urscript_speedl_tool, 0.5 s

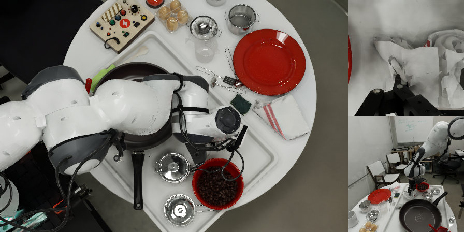R 110 1355 361, -8 98 16, -41 -18 89, 60. Camera 1409, 0 96 30, 100 0 0

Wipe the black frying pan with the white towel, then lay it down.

speedl(in_tool([-0.001, 0.003, 0.000, 0.00, 0.01, 0.00]), a=5)
rq_move(71)
